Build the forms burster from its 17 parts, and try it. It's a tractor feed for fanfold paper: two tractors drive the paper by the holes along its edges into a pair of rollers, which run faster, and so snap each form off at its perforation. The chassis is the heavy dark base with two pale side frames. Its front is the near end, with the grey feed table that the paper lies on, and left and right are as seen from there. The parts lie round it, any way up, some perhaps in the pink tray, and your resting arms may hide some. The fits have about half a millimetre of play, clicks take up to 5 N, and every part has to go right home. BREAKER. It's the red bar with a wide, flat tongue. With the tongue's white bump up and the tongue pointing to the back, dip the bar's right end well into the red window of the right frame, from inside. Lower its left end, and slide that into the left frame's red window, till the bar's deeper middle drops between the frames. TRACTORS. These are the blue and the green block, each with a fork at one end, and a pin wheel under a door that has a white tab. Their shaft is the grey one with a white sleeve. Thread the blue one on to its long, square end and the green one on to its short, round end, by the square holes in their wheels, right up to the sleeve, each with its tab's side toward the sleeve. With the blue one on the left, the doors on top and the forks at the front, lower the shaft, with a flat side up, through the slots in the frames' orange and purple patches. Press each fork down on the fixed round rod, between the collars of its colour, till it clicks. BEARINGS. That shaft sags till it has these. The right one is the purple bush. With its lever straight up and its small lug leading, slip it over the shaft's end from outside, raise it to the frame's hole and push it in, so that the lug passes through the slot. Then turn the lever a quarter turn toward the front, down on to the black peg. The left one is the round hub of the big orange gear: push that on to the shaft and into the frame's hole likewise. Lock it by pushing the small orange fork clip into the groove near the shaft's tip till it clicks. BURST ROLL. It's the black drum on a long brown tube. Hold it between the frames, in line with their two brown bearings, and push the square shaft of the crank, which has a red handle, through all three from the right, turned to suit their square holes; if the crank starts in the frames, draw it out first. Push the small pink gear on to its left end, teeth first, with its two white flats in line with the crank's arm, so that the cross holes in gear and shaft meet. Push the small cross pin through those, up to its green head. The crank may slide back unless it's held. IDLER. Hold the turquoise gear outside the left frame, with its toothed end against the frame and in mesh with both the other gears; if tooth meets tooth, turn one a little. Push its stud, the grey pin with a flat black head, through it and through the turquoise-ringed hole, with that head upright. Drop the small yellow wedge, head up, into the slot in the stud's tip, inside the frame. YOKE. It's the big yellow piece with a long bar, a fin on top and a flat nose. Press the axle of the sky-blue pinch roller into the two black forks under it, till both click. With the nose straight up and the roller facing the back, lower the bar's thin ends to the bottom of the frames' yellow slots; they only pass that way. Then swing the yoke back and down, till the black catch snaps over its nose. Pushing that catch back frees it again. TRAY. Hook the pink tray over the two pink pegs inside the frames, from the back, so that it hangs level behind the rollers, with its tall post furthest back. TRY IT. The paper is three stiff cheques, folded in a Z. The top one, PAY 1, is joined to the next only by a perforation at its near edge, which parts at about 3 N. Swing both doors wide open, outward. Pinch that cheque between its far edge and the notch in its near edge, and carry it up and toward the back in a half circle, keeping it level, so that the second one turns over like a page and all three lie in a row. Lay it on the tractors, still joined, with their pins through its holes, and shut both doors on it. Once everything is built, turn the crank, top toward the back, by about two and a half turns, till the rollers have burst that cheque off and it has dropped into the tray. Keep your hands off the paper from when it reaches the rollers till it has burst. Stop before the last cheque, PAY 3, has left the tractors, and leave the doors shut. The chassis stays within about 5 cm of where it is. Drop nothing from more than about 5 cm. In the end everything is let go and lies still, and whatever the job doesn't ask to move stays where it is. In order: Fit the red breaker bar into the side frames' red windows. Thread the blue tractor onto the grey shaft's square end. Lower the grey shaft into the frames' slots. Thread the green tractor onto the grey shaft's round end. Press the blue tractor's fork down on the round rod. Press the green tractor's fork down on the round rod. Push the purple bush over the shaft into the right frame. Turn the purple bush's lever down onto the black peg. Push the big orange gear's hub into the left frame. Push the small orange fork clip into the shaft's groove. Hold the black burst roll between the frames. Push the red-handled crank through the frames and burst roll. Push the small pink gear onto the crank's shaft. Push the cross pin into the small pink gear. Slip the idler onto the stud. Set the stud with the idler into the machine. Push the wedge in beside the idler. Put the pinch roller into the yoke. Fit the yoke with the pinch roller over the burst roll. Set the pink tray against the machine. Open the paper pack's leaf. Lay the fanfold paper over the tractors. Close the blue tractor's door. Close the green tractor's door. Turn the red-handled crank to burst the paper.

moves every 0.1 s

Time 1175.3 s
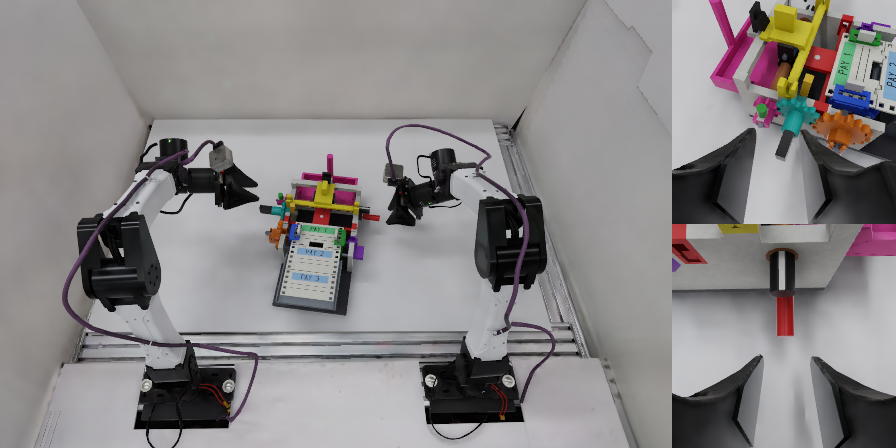C558 R532719395420559515516497599037 L456694395593531519518507402037

R494500499
R494501499
R497499499
R498497499
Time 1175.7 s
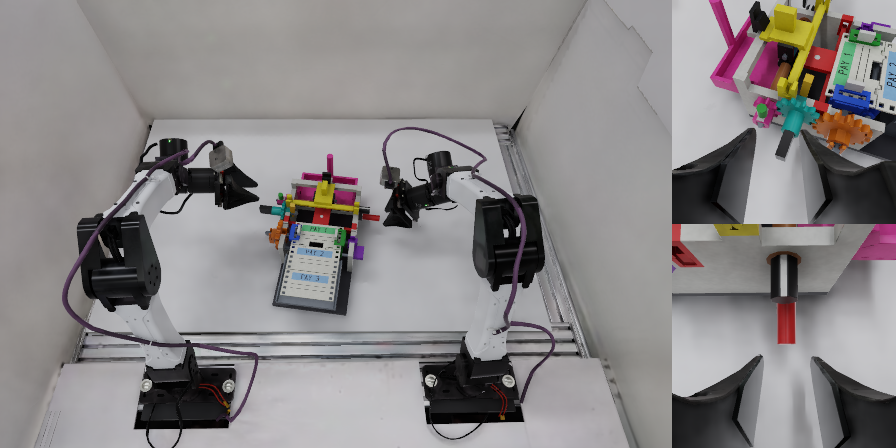C558 R530721395420558515516497599037 L456694395593531519518507402037

R500494499
R500494499
R500494498
R500494498
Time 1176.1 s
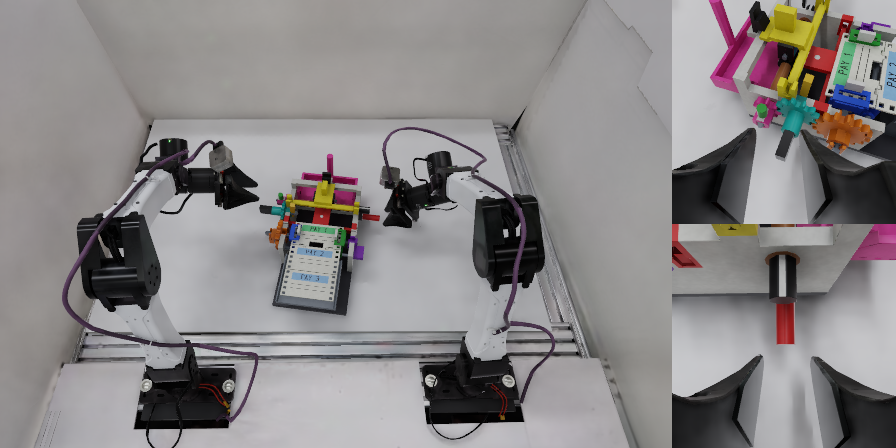C558 R530721395420558515516497599037 L456694395593531519518507402037

R500494498
R500494498
R500494498
R500494498
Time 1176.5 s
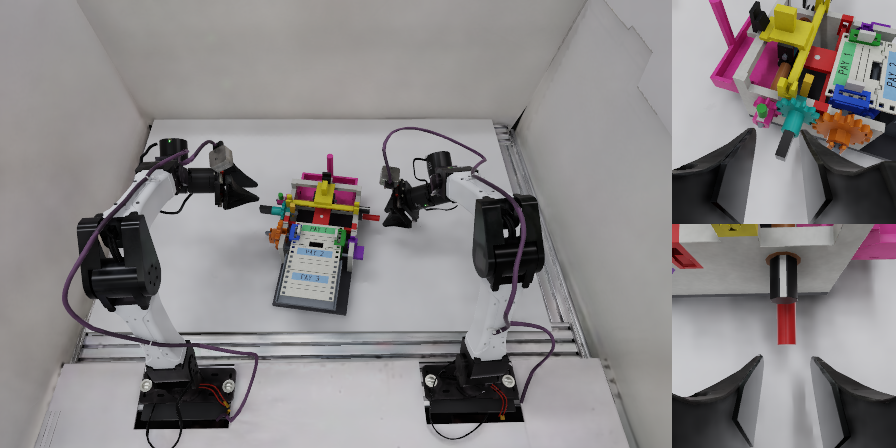C558 R530721395420558515516498599037 L456694395593531519518507402037

R500494499
R501494500
R501494501
R500494502
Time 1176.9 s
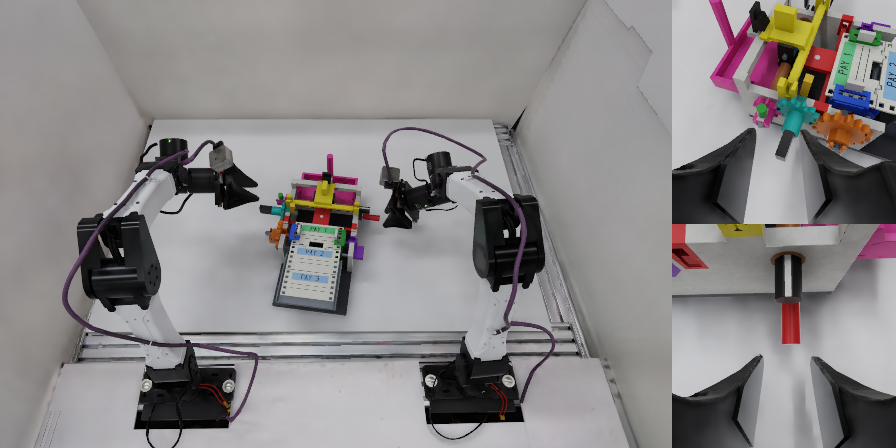C558 R530721394420558514516499599037 L456694395593531519518507402037

R500495502
R500497502
R500499502
R500500502
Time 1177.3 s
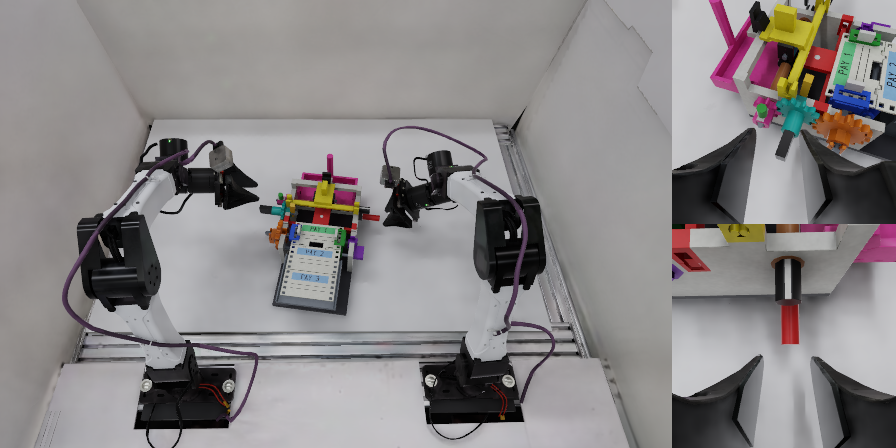C558 R529720394420558515516498599037 L456694395593531519518507402037

hold
hold
R500500502
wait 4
R496503503
R491506504
R488508505
R488511505
R491513505
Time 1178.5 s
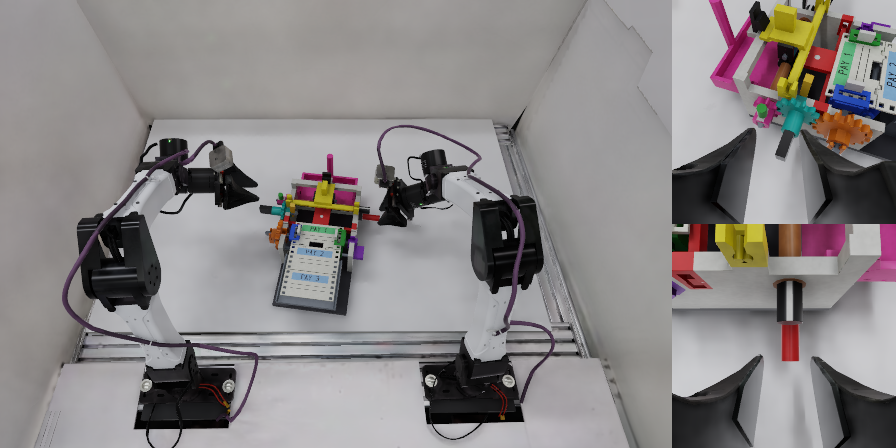C558 R526719395419557515515496599037 L456694395593531519518507402037

R496514505
R497516504
R497518503497502499500
R495520503497502499500
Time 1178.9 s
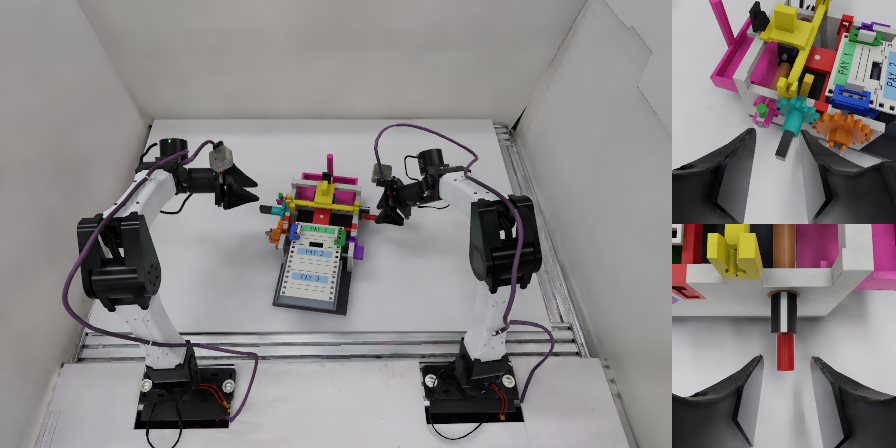C558 R524719396419557516516495599037 L456694395593531519518507402037

R495520502497501499500
R497519501497501499500
R499517500497501499500
R501516500497501499500
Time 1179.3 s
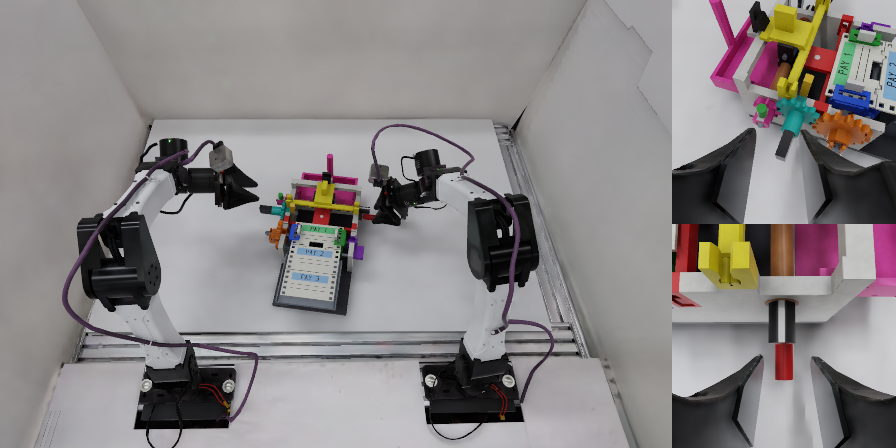C558 R523720396419556516516495599037 L456694395593531519518507402037

R501515500498501499500
R502516499498501498500
R502516499497501498500
R502515498497501498500
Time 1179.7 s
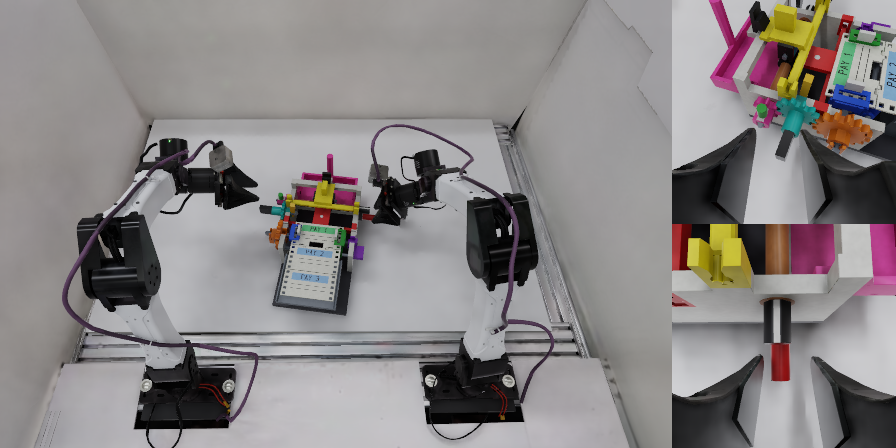C558 R523722397419557516516495599037 L456694395593531519518507402037

R502512497497501499500
R501507497
R500503497
R500501498
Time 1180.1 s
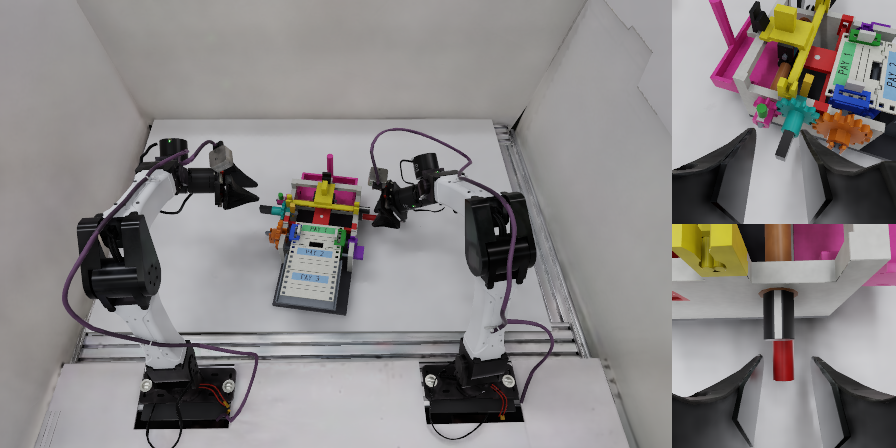C558 R523724396420558515517497599037 L456694395593531519518507402037

hold
hold
hold
R500499499500499500462
R500499500500500500462
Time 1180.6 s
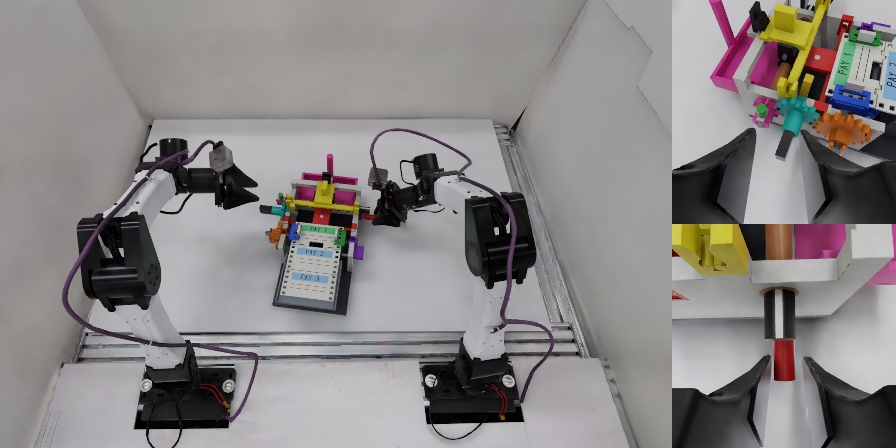C558 R523725396420558515517497599020 L456694395593531519518507402037

R500499500500500500476
R500499500500500500486
R500499500500500500486
R500498500500500500485
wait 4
R500499498
R500500497
R500500495
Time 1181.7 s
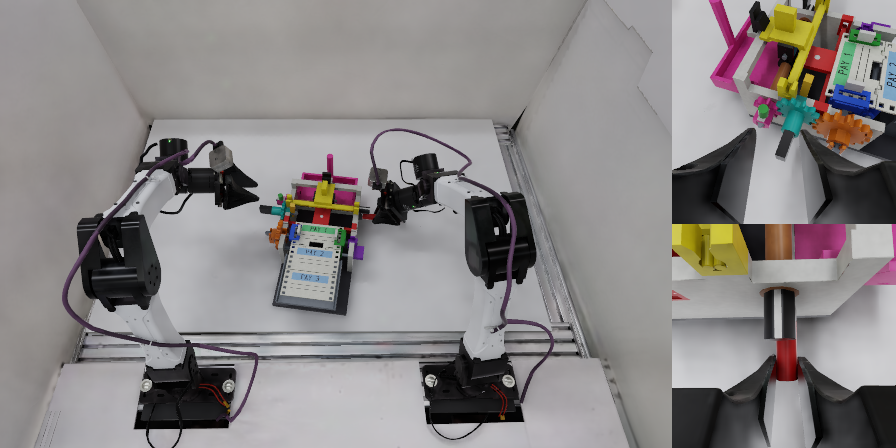C558 R523725396420558515517497599015 L456694395593531519518507402037

R499500492
R499499489
R499498488
R499496487
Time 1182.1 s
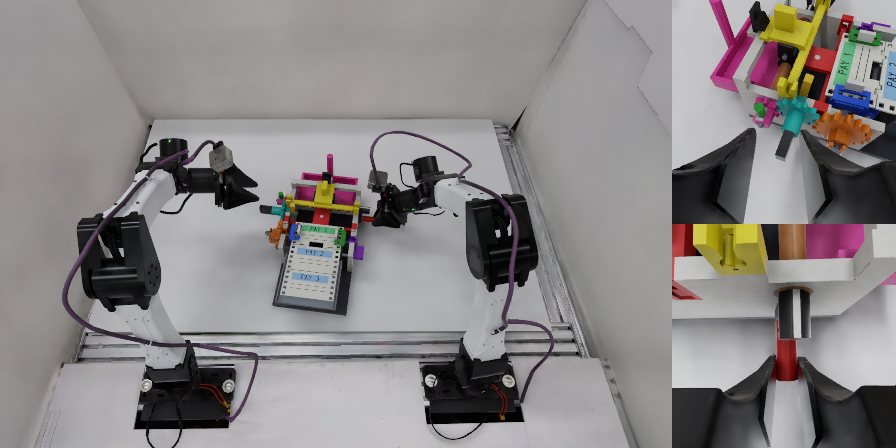C558 R523725394420558515517498599015 L456694395593531519518507402037

R499494487
R499492487
R499490487
R499488489
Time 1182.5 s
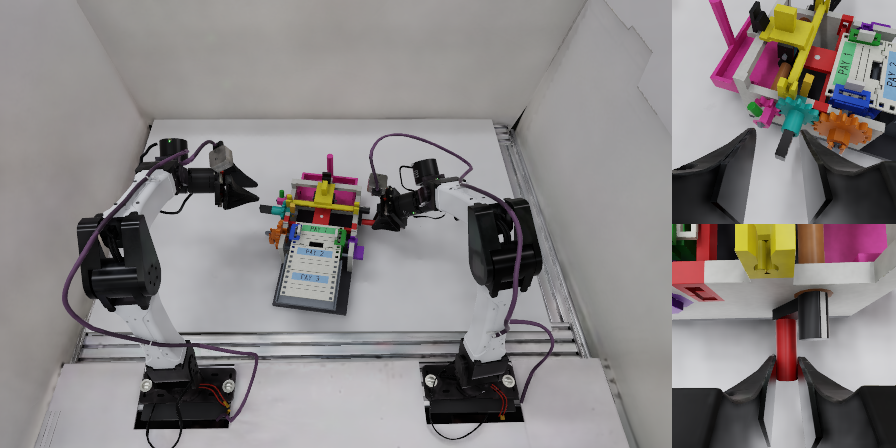C558 R522723391420558515517498599015 L456694395593531519518507402037

R499487489
R499484490
R499482490
R499481492
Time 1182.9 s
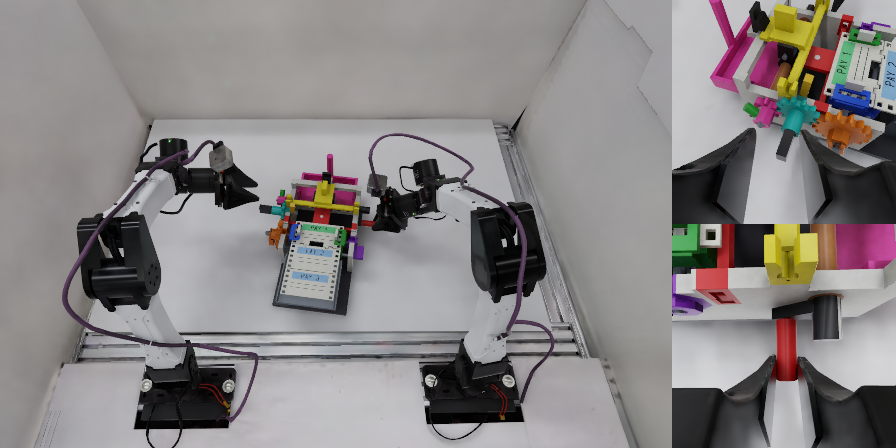C558 R522721389420558515517498599015 L456694395593531519518507402037

R500480494
R500484497
R500487498
R500489499
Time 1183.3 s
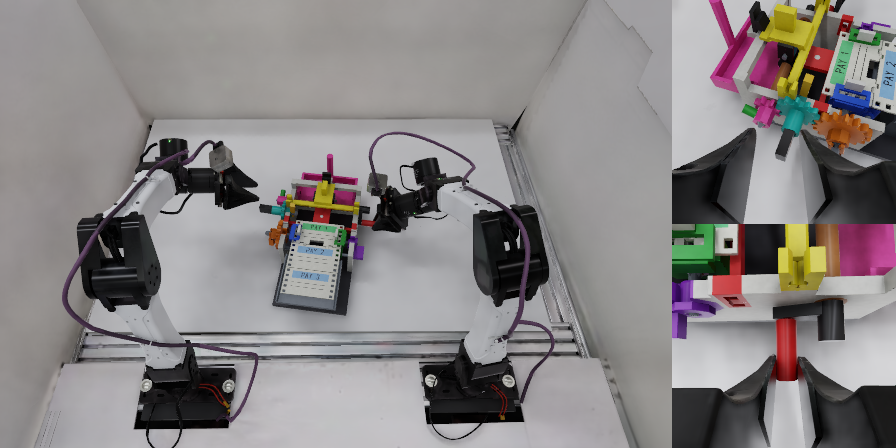C558 R522719388420558514516498599015 L456694395593531519518507402037

R500489499
R500489500
R500489500
R500490500
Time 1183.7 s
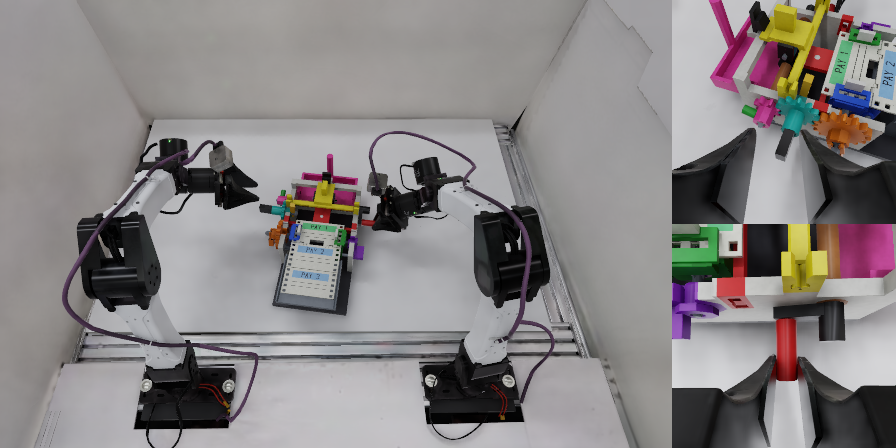C558 R522718387420558515517498599015 L456694395593531519518507402037

R500493501
R500496501
R500498502
R500498502
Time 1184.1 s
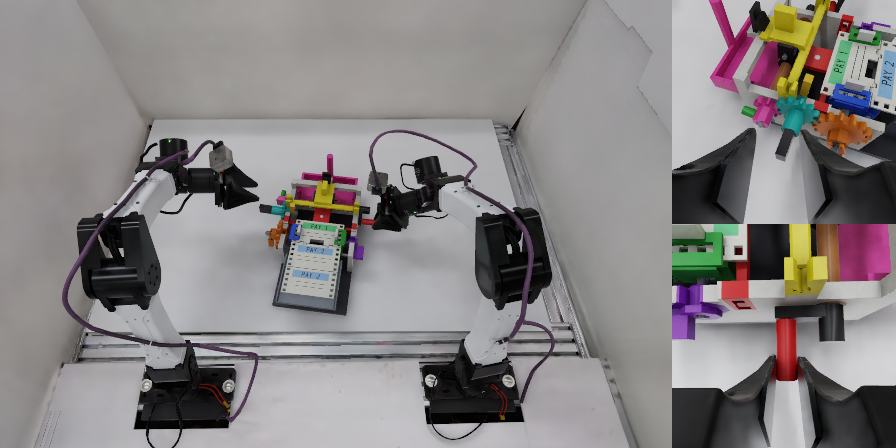C558 R522717387420558515517498599015 L456694395593531519518507402037

R500499502
hold
hold
hold
R500498502
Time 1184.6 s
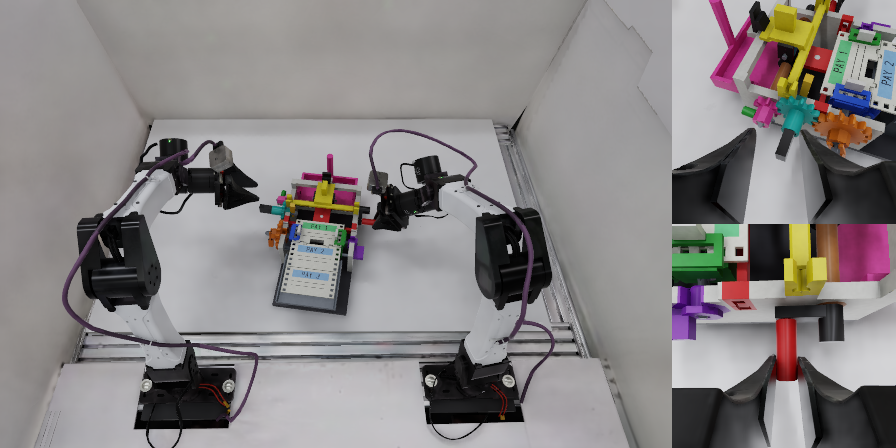C558 R522716387420558515517498599015 L456694395593531519518507402037

R500496502
R500493502
R500490503
R500487505
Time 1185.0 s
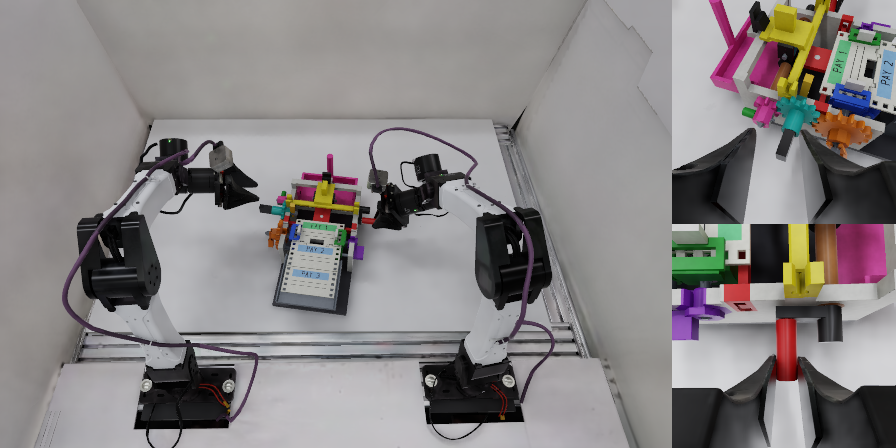C558 R522715387420558514517499599015 L456694395593531519518507402037

R500484507
R501483510
R501484513
R502488515
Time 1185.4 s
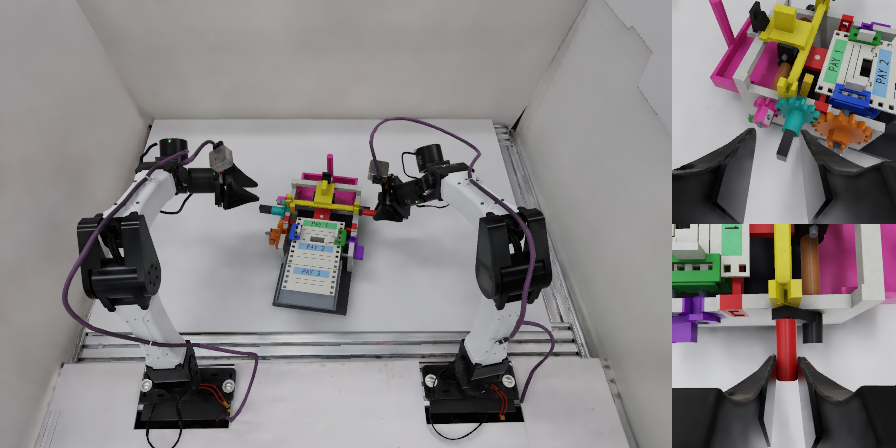C558 R522709391421559516517496598015 L456694395593531519518507402037

R501493514
R501497512497499502490
R501498514498499502490
R502499517
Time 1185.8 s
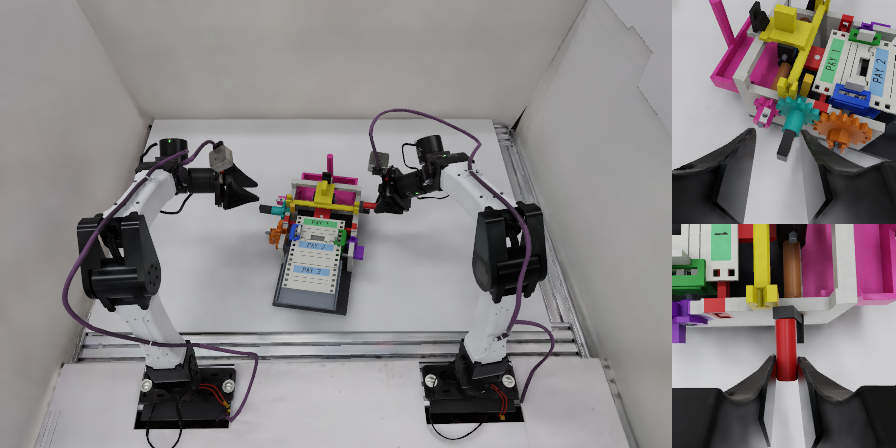C558 R523708394421560515517498598015 L456694395593531519518507402037

R502501519500498503490
R502504520501498503490
R502507521502498503490
R502510520503498503490
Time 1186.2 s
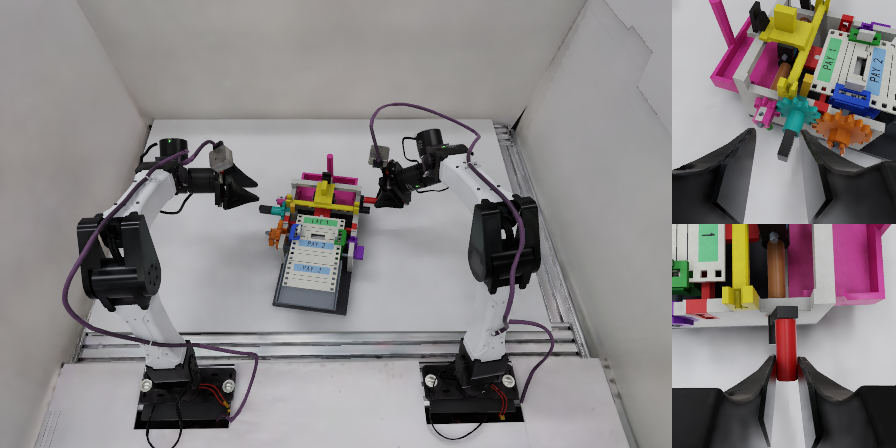C558 R523708398421560514518500598015 L456694395593531519518507402037

R502513520503498503490
R502517519503498503490
R501519517503498503490
R501522514503498503490
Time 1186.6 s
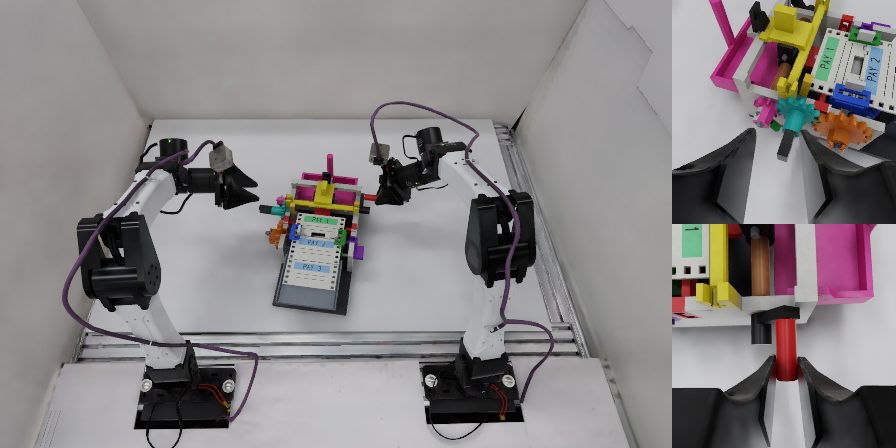C558 R524710401421560514518499598015 L456694395593531519518507402037

R501525513502498503490
R500528509502498503490
R500530506502498502490
R499530501501498503490
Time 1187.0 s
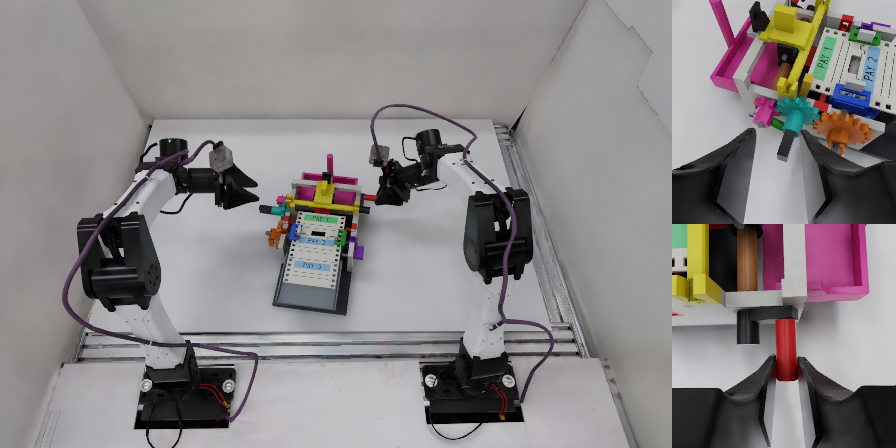C558 R524713403421560515518498598015 L456694395593531519518507402037

R498532498501498502490
R498533493
R497533489
R497530484498498502490
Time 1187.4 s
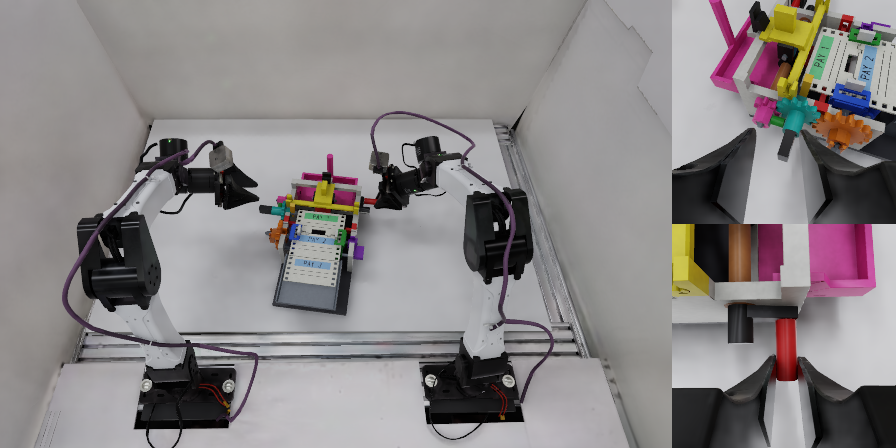C558 R524719403421559517518495598015 L456694395593531519518507402037

R497527480497498502490
R497521477497499502490
R496514476
R497506478
